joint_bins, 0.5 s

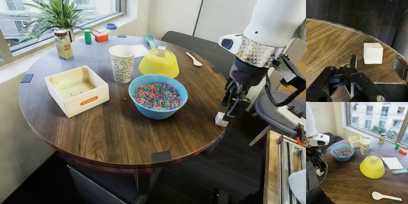R joints 46 -32 -34 -151 -21 122 10, 371 75 51, 0 -1 -100, -30 95 -1, 58. Camera 407 512 376, 31 -68 -66, -86 -50 12

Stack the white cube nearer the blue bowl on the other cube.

130 135 121 118 125 146 127 177
